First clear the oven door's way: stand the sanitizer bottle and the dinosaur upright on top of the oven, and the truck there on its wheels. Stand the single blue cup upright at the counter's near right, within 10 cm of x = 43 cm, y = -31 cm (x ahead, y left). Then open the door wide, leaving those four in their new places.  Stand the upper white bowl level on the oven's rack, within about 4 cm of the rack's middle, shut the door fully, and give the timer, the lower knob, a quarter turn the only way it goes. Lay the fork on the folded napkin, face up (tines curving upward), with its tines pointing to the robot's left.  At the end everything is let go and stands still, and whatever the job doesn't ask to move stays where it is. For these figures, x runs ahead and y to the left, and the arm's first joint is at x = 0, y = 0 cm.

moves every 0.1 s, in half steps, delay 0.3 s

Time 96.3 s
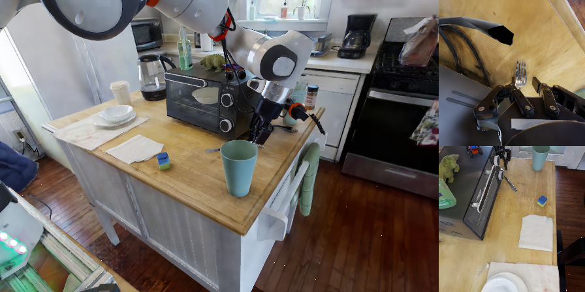C533 R522598403466594498505500400046e451488344

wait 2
R500500500500500500460
R499502502500500500460
R499502502500500500460
R499502502500500500467
R499502502500500500474
R499502502500500500474e505506491
R497478497500500500474e501490485
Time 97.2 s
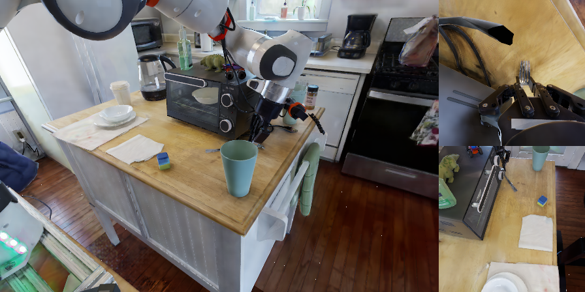C533 R522598403466594498505500400026e451488344

R495456496
R483422477
R470392460
R449374433500502494490
R428370415498504489490
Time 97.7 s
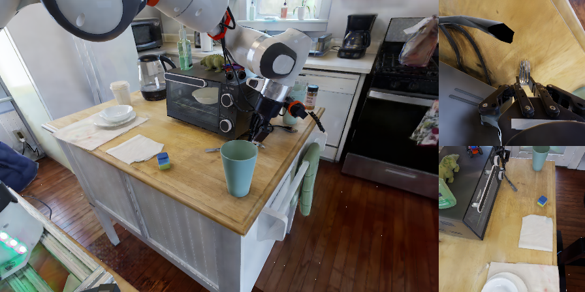C533 R522595403466594498505499400026e450484343

R404378405490510467490e365296421
R386388403486516449490e314284431
R360400417480520429490
R318418419472522422490
R275458434466526420490
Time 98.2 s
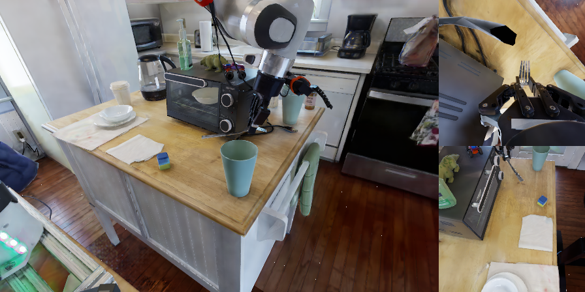C533 R520576395475597499502499400026e441468336

R261494444464528422490
R288524445472522439490e297424488
R321520461479520440490e334452489
R388498469490516450490
R410476490491518442490
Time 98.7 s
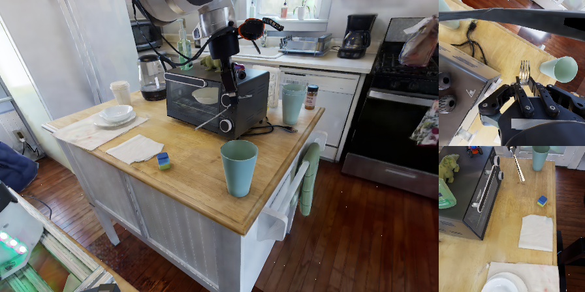C533 R499557394526595482484486402026e408442332

R439476493495514454490
R418472503490516439490
R399470511485520427490
R373472513481524415490
R355478515482522411490
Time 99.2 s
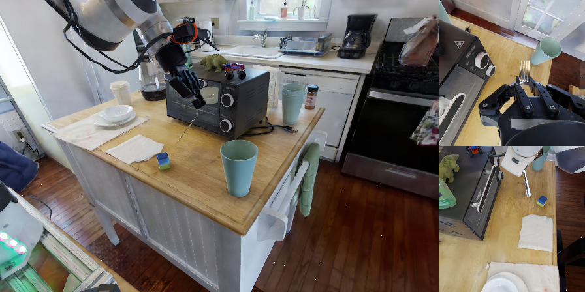C533 R482555395553580471470485406026e392437334

R351502501484520418490
R360526487485518427490
R378560485492514451490
R389586491495510471490e573576623
R430574494496508486490e549558589
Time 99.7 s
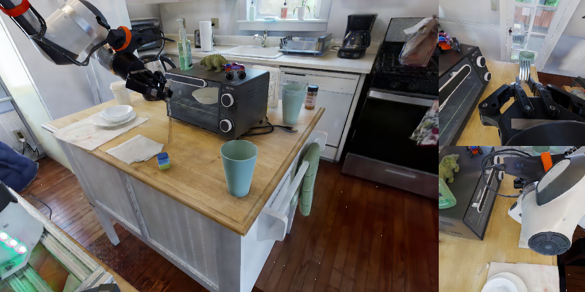C533 R455548397581536453451495413026e392441344

R467548493498506495490
R493522489499508497490
R505506487498506499490
R505498487
R501500485
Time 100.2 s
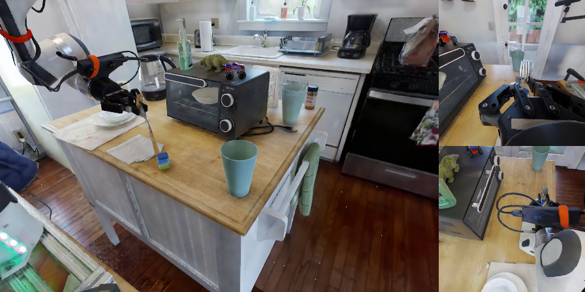C533 R441559397583525451449500414026e401449359

R498500487
R496502488
R496502488
R493502489
R494500492
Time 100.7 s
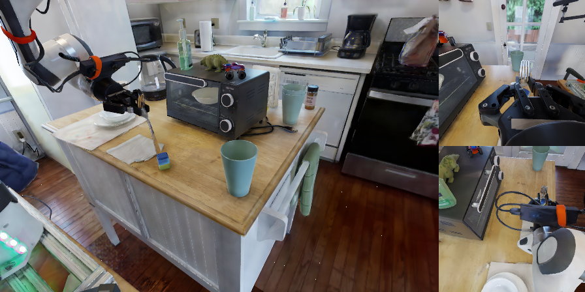C533 R442559397583524449447501415026e402450360

R496500494
R499498497
hold
hold
hold
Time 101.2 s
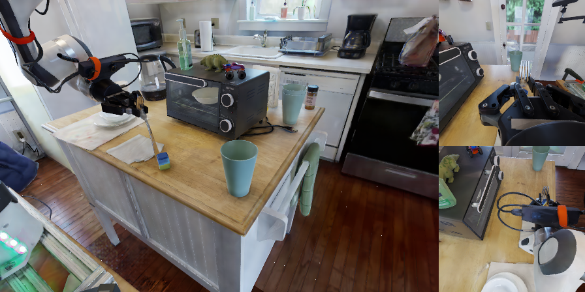C533 R441560396582524449447499415026e401450360

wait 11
R501514498
R500526500
R481530512
R461536527
R441544541
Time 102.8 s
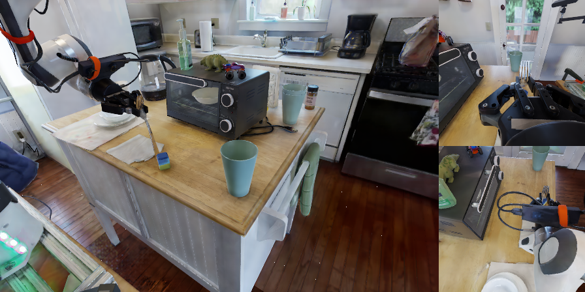C533 R441559395582524448447499415026e401450360

R430548550
R426558555505504504490
R425574556507506511490
R428592553517508529490
R431606552527508543490
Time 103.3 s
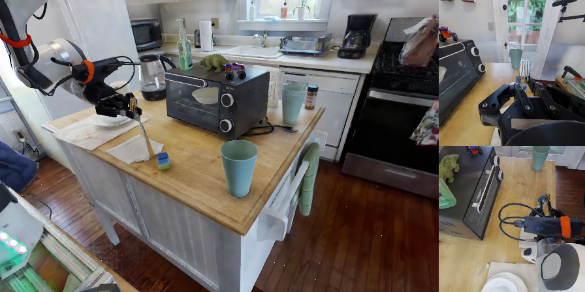C533 R432562400584524451450500414026e401453364

R437620546532508554490e534508495
R444620540535508559490e538500482
R455612531532506554490
R462600523529504550490
R470586513526502545490
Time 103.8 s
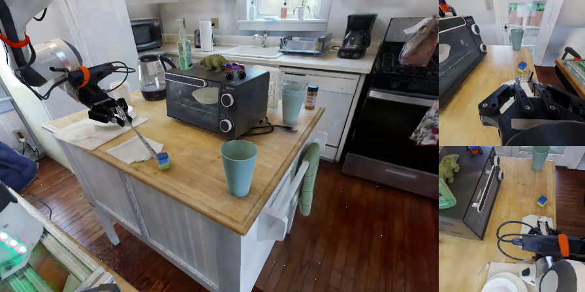C533 R420577409575548455449500414027e402456367

R473578510524502540490
R481552506517500529490
R490528505511498517490
R491512507506496508490
R492506510504494506490
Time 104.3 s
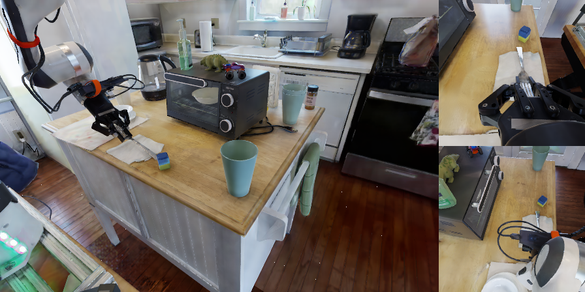C533 R415593411558572462445500416027e408455364

R494504511505494504490
R497504509505496504490
R499504508503496503490
R504502508
R504502506
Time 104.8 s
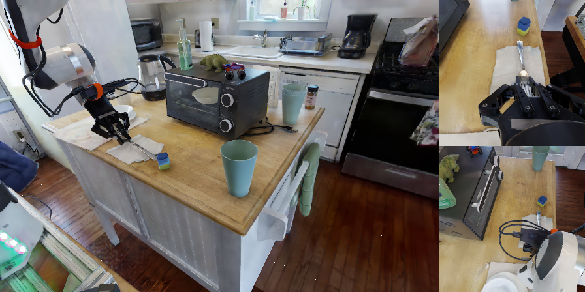C533 R414594411555575463445499416026e409455363

R503502503
hold
hold
hold
hold
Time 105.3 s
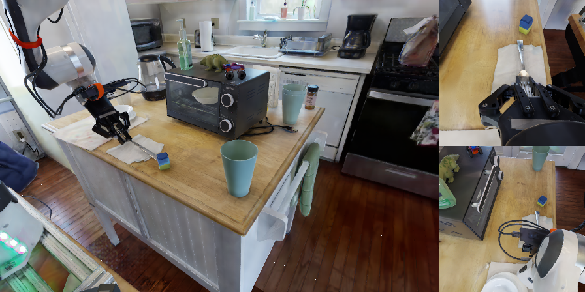C533 R414594412555576465447500415026e410455362

R498506499
R498510499
R498508499500500500514
R498508499500500500510
R497502501500502500520
R497496501500502500513
R497476501500502500510
R497458501
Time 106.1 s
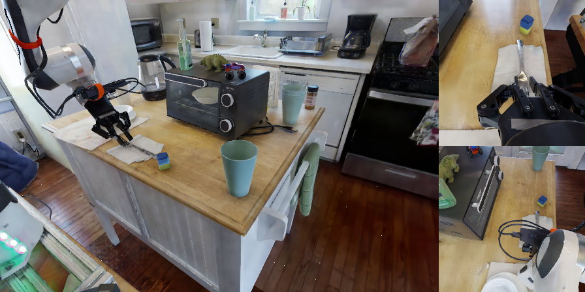C533 R414594412556576466447500415037e410455362

R494428498
R492402493
R488380487504504508510
R484368484509504516510
R484364484514502520521
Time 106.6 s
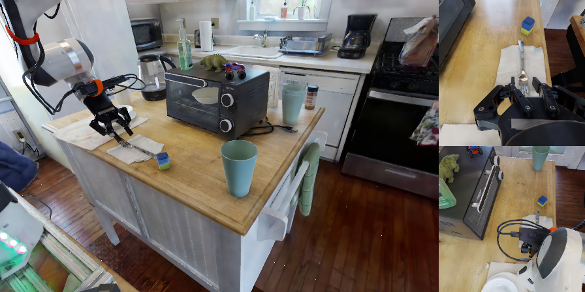C533 R413589414555577467448500415047e406451357

R490362481517502519514
R505398480513500507512
R521424488512500491500
R522450493509498486500
R506478494506500494500
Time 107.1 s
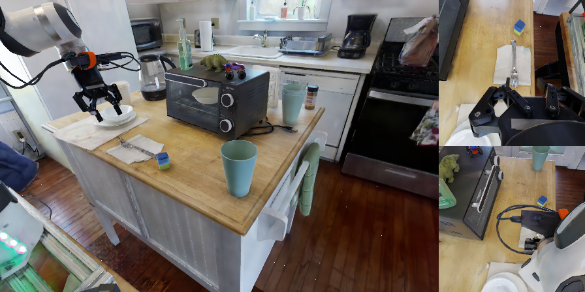C533 R407570413537588470447493416071e386439340

R495494496e479500486
R489498500503504503500e498500493
R489498502502504505500
R490498503
R494498504
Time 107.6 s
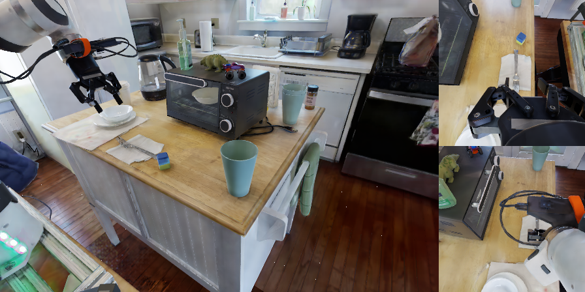C533 R410563412544586473448500415071e367437333

R497498503
R499498504
hold
hold
hold
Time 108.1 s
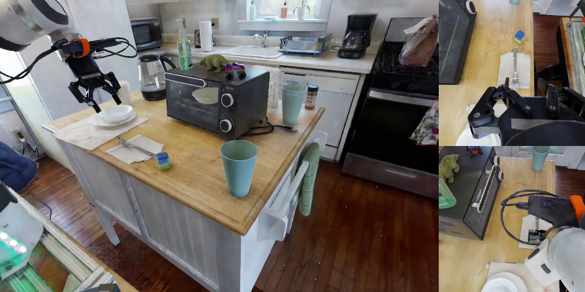C533 R409563412542587474447500415071e367437333

hold
hold
hold
hold
hold
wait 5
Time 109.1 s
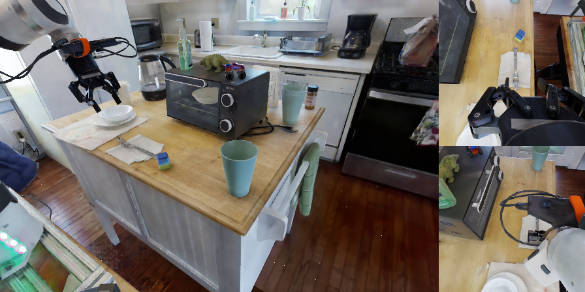C533 R409563413542587474447500415071e367437333

done
